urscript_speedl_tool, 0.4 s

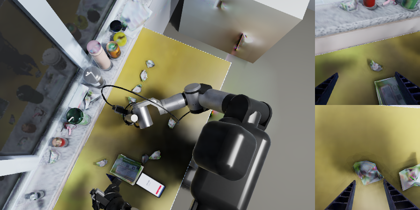R -170 1397 197, -41 90 14, 30 -1 95, 51. L -275 1206 -167, -61 61 51, 63 -1 77, 103. Camera 1429, 0 98 18, 100 0 0

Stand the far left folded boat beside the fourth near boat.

speedl(in_tool([-0.001, -0.002, -0.090, 0.00, 0.00, 0.00]), a=5) # right
rq_move(127) # right
speedl(in_tool([0.000, 0.000, 0.000, 0.00, 0.00, 0.00]), a=5) # left
rq_move(0) # left
